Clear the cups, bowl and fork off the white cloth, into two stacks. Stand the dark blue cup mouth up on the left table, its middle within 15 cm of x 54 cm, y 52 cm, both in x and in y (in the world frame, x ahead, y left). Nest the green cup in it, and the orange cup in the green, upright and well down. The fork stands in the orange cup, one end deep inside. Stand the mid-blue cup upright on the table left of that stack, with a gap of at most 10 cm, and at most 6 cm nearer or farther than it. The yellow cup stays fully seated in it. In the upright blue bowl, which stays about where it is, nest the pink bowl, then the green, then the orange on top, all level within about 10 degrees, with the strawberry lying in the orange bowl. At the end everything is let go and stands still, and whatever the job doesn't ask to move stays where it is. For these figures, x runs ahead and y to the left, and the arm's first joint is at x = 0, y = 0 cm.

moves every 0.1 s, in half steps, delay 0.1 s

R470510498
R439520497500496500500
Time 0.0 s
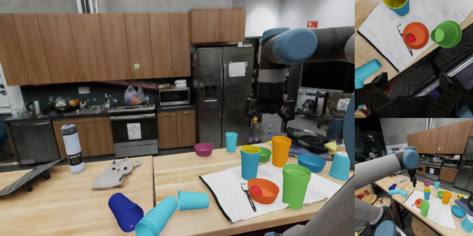C515 R573555397499600502589502455085

R390536495503486500500
R350552491506476500500
R318564489510462502500
R295572485513452502500
R283576484516444502500
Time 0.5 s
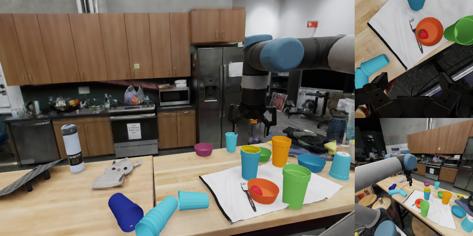C515 R554561396498600505594504465085

R275578482517440500500
R274580481517436500500
R271580481517436500500
R271582481517434500500
R270582479517434500500
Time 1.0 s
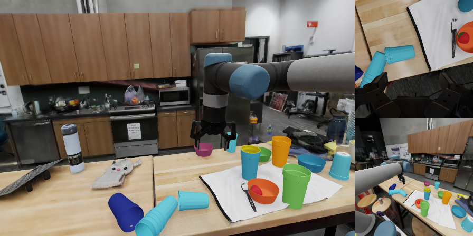C515 R520572395494599514600506497085

R273584479517434500500
R273584479518434499500
R274586481518434499500
R274588481518434499500
R275594482518434499500
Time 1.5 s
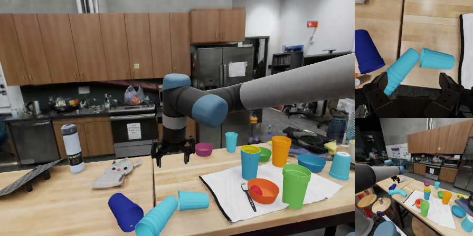C515 R486584393489597520595505532085

R278600482518434502500
R294608484516442502500
R308616484514450500500
R349614487510464499500
R386610490507476499500
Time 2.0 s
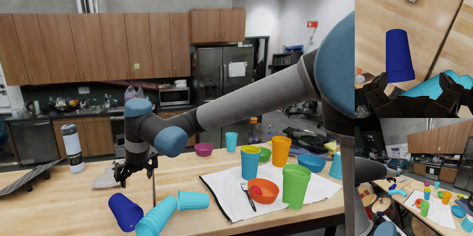C515 R455599391481595524581501559085

R428582491504486499500
R459556495503492500500
R480534497
R490518498
R496510498
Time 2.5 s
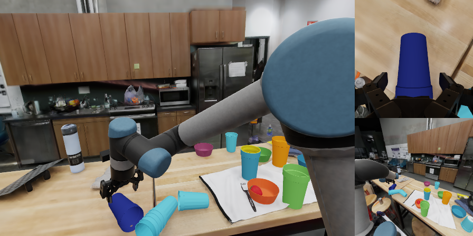C515 R446608390480595525577500564085

R499508499
R500506497
R501504499
hold
hold
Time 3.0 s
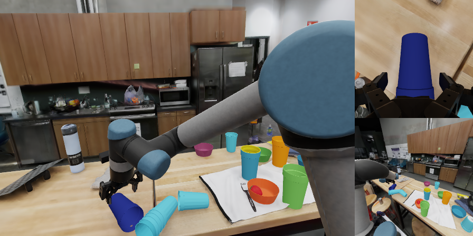C515 R445609390480595525577500564085

hold
R498522507
R494542514499498499500
R490562521
R485576525
R484584526
R482586525
R484578524
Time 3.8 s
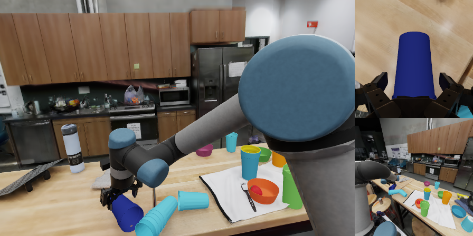C515 R443619393480595524576500565085

R485568519
R490548515
R493530510
R496514507499500501460
R497504506499500501460
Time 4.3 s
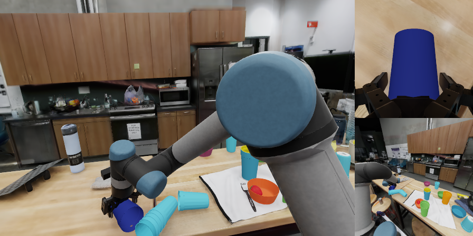C515 R442628395480595524576500565085

R497500506499500501460
R498496504
R498494504501500501460
R499496501501500501460
R500496500501500501460
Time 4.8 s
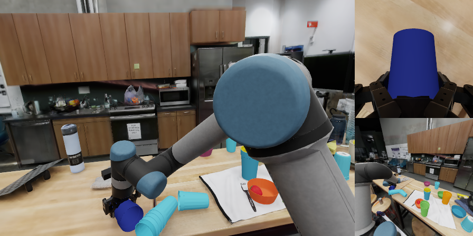C515 R442628395480595523576500565071

R500496500500500500460
hold
hold
hold
hold
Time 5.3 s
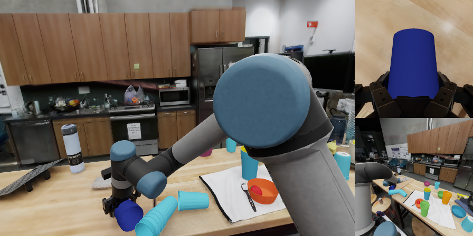C515 R442628395480595523576500565071

R500470500
R499442499500502500490
R499428499479518501490
R499422499459532500490
R499426499438546501490
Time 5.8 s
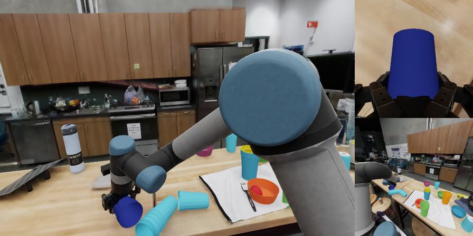C515 R442622395481596520578503562071

R500432500424556501490
R499436501415562501490
R498438504412564501490
R497444511409566501490
R494448517408566499490
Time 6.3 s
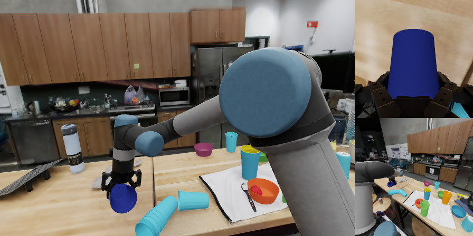C515 R442612395481597485592523531071

R492458527408568499490
R491466534408568499490
R489480541408568499490
R488492548408566499490
R488502551408566499490
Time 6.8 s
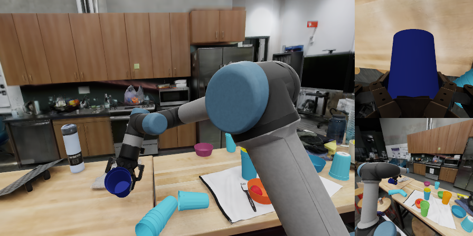C515 R441606399469581451595527485071

R486510552407566501490
R488518551409566501490
R488524548412564501490
R491534542425554500490
R492542535439544500490
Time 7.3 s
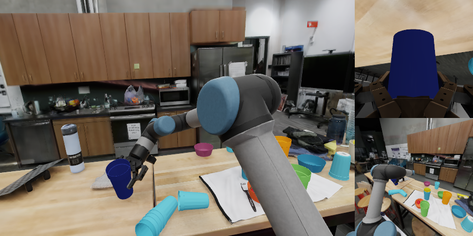C515 R439607407448553433583511445071

R495540524458530499490
R497532514473520498490
R498524507484510498490
R500518503492506500490
R500514500
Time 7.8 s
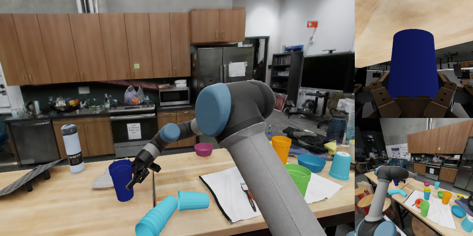C515 R438610410440542432575501434071

R501512499
R501510499
R501508499
R500504500
hold
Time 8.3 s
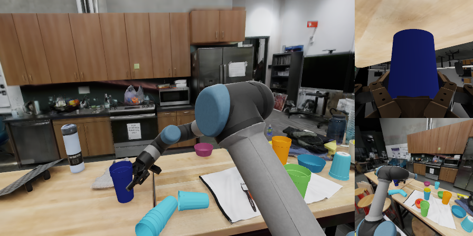C515 R438612410439540432575500433071

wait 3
R499514499
R496528496499498501490
R496536496
R496540496
R497530497
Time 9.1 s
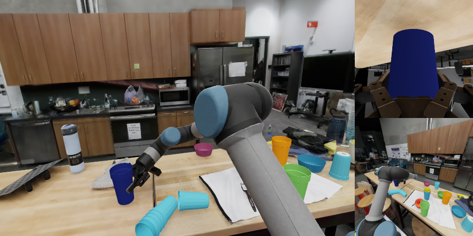C515 R438615410439540431575500434071

R497520497
R499512496500500500514
R499506496500500500514
R499504496500500500514
R499502496500500500514
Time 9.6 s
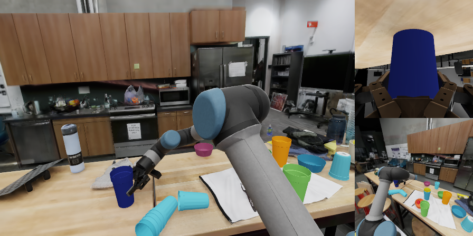C515 R438618409439540431575500434071

R499500499499500499514
hold
hold
hold
hold
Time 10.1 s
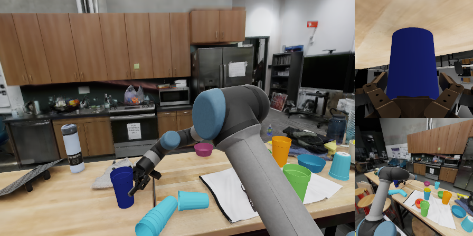C515 R437618409440540431575499434085

R517486520
R533476540
R552454561
R565434576
R579408585503500500500
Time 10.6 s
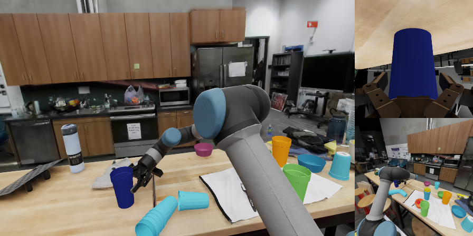C515 R441615414440540431575498434085

R587388591506502500500
R607372594513504493492
R625360596520506486492
R651364591527508477486
R671370586535510470486
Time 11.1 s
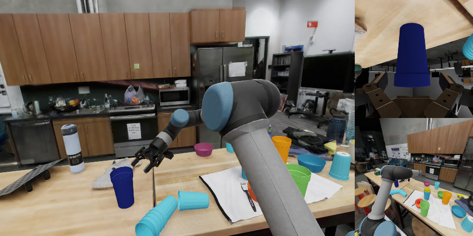C515 R456598427440545434574499433081

R691384575539512466485
R704398566543512461489
R715418552543514459487
R724434541543514459490
R730450529543514459487
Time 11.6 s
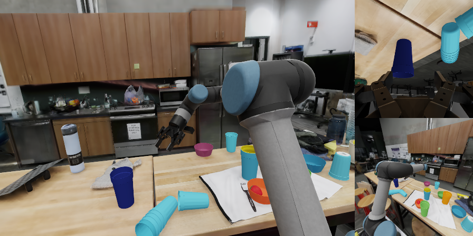C515 R485583438448568448570499428066

R736462521543514459489
R737474511543514459487
R739484504545514457489
R741492497545514457487
R741498494545514457490
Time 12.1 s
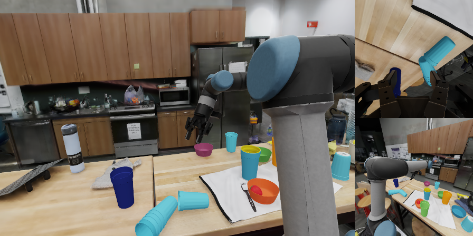C515 R520579440462587469565501424053

R741504491543514459487
R741506491543514459490
R739512490543512459487
R741514489543512459490
R729522488538510464488
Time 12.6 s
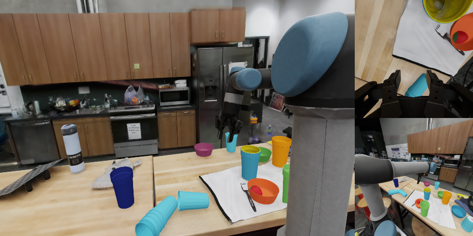C515 R553580440479597490560505420042

R720528487532510470490
R683538489523506478490
R647546489514504486493
R598538492509502492495
R560526493504502496500
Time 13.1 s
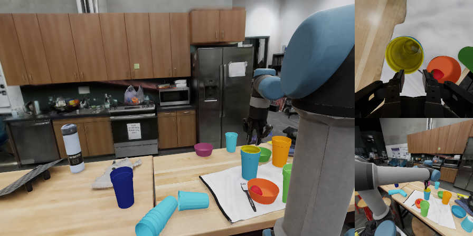C515 R584585438494600506558509419030

R531514495
R516506496
R509502497
R506500497
R503500497
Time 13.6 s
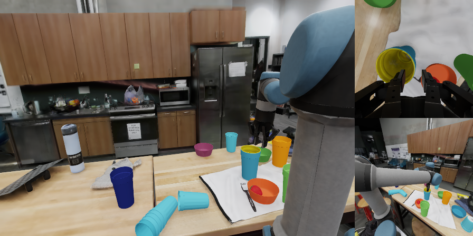C515 R588587438494600507557509418028

hold
hold
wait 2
R499520501
R497542503
R497562503
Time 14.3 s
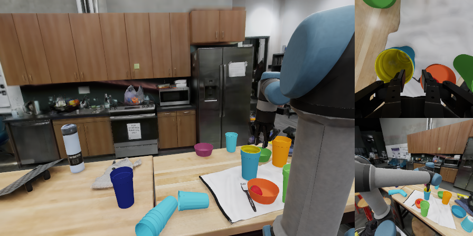C515 R588588438495600507557509418028

R496576504
R496574504
R496568504
R496550504
R497532503
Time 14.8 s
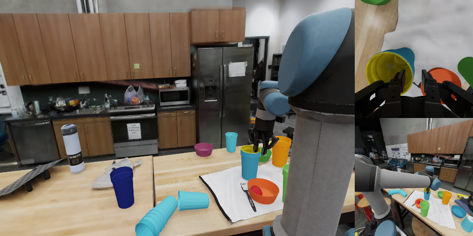C515 R588598438495600508557509419028

R497520503499500499472
R497510500499500499472
R497508500499500499472
R497506500
R497504500500500500478
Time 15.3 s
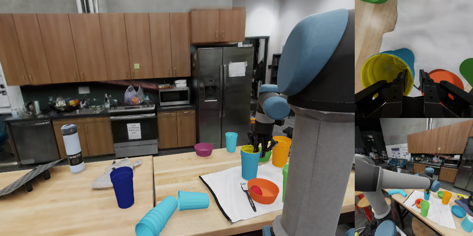C515 R588600438495600507557509419008

R499502501500500500492
R493472498
R487442495
R447416485
R410394475
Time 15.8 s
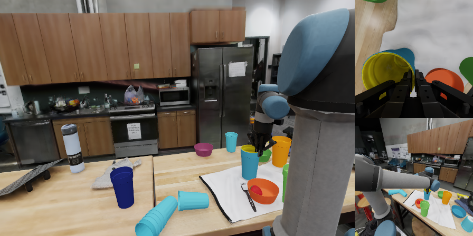C515 R587597438495600507557508418004

R393400472
R388412469
R414436477
R444456485
R469472491
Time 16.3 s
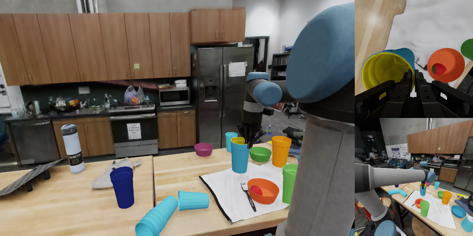C515 R572585434495600506557508418004

R486480497
R494486500
R499488501
R501492501
R501496501
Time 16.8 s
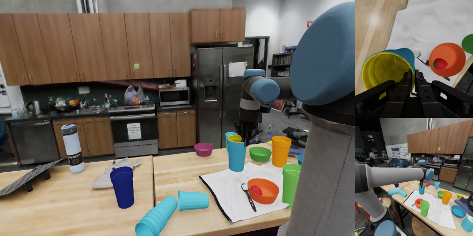C515 R570583433495600507557508419004

hold
hold
hold
R503504500
hold
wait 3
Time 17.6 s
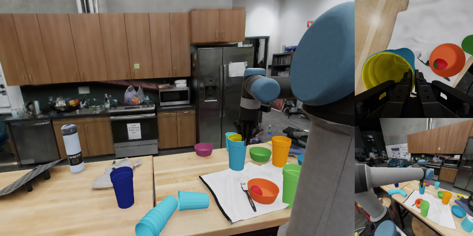C515 R570583434495600507557509419004

hold
R482478495
R463454491
R417432477
R376416466
R336414455
R309418447
R291424443
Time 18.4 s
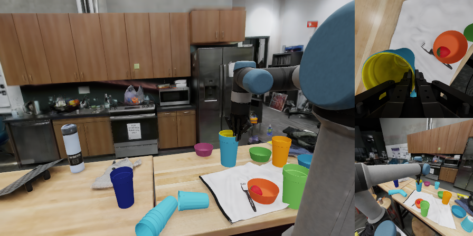C515 R554573429495600507557508419004

R281432438
R277440437
R272444435
R272450435
R271452434
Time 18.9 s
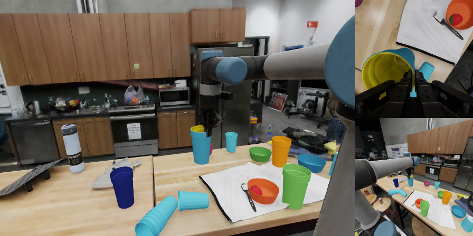C515 R525565422495600507557508419004

R271456434
R270458432
R268460434
R268460434
R268462434
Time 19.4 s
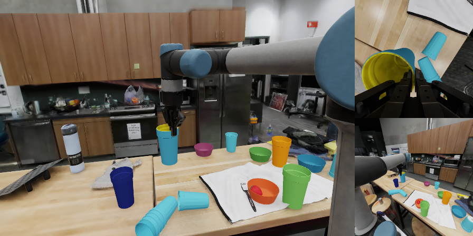C515 R487558411495600507557508419004

R270462432
R270462432
R268462431499500499496
R268468431
R268474431
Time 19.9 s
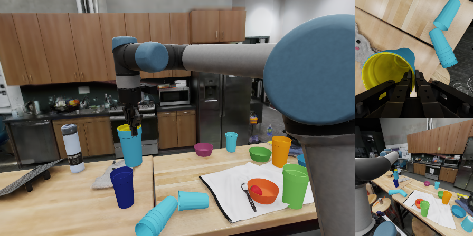C515 R452553402496600507557508419004

R286516436
R305556440
R347590453
R382612460
R416626473
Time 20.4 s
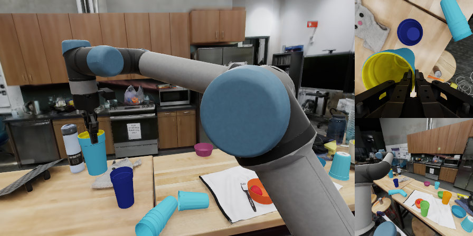C515 R423559394496600506558507419004

R438632479
R458638485
R469642488
R478644491
R485644493
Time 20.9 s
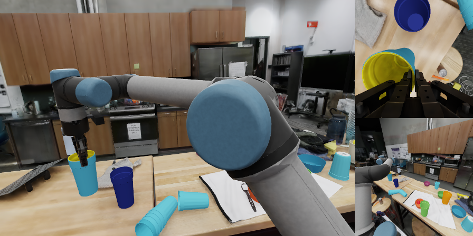C515 R416579392496600506558508419004

R490630493
R494616494
R496594496
R499576496
R499552496
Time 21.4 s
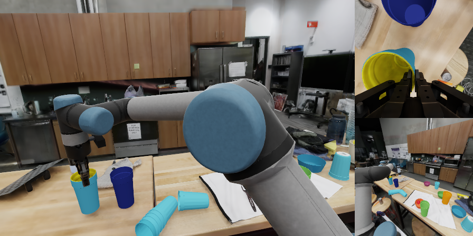C515 R415596391496600506558508419004

R500532497
R500518497500500500521
R499510499500500500521
R499506499500500500521
R499502499500500500521
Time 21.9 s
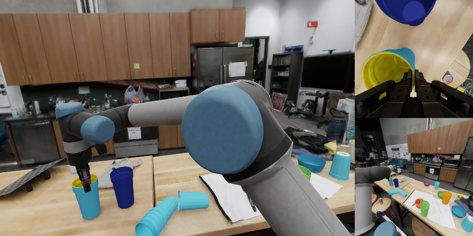C515 R415600391496600506558508419009

R499500499500500500517
hold
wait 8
R501468499
R503440497
R523396495
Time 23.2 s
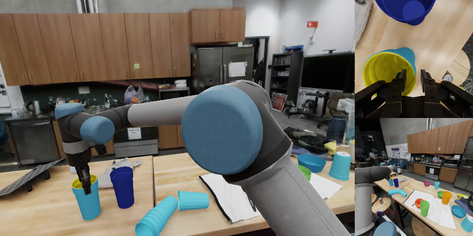C515 R415599391496600506558507419025

R543362493
R595364492
R643376493
R687412496
R716444498
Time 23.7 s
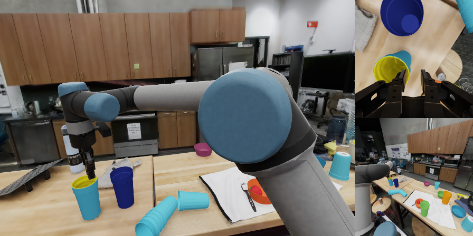C515 R426581390496600506558508419025

R733470498
R740486500
R745496499
R745502499
R746504497
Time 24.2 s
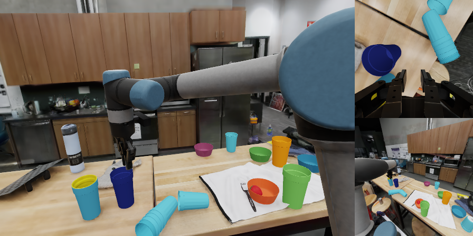C515 R461577391496600506558507419025

R746504497
R746506497
R745506499
R745506499
R743506497
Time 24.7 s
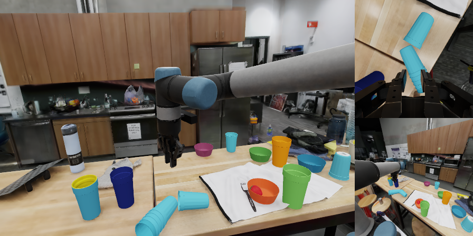C515 R498577391496600506558508419025

R743506497
R743508494
R743508494
R743510494
R742510493
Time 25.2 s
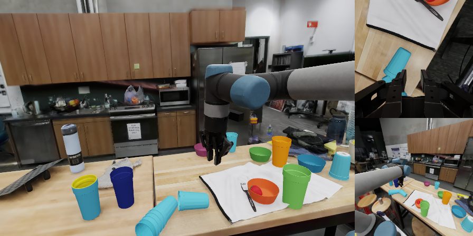C515 R535578392496600507558508419025

R741512494
R741512494
R741514494
R741518494
R741520494
